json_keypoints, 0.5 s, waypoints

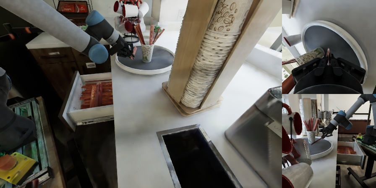R 673 56 77, 64 -11 -76, -59 56 -58, 5. Camera 271 -527 403, 47 56 -68, 78 -63 2
{"arm": {"points": [595.8, 69.4, 168.1, 679.9, 48.8, 84.2, 665.4, 62.5, 69.9]}}

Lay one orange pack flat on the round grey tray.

{"arm": {"points": [608.6, 79.0, 156.6, 688.8, 58.1, 69.3, 677.3, 70.1, 58.2]}}
